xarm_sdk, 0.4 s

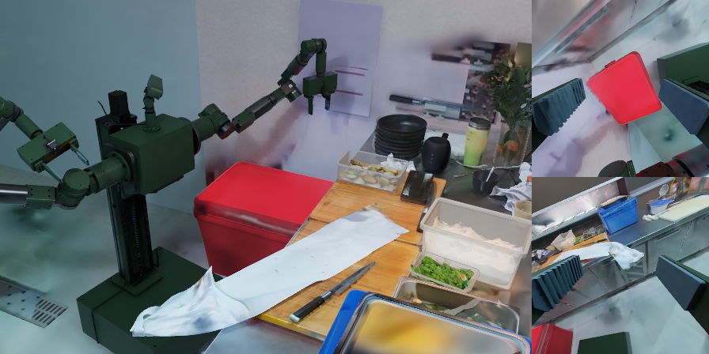R 262 -470 326, 92 -1 -38, -13 -95 -28, 86. L 403 669 192, 0 1 -100, -32 -95 -1, 86. Base. Head 48 29. Camera 1569 -1275 1067, -53 71 -47, 80 60 0
right.set_servo_cartesian([262.0, -470.2, 325.9, -143.5, -61.6, -40.9])
right.set_gripper_position(847)
left.set_servo_cartesian([402.8, 669.4, 191.8, -179.6, -0.1, -18.8])
left.set_gripper_position(848)
base.move(0.0, 0.0, 0.0)
head.move(47.9, 28.7)

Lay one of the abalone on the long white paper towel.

right.set_servo_cartesian([262.1, -470.1, 325.8, -143.5, -61.7, -40.9])
left.set_servo_cartesian([402.8, 669.4, 191.7, -179.6, -0.1, -18.8])
base.move(16.7, -9.5, -1.3)
head.move(47.8, 28.6)
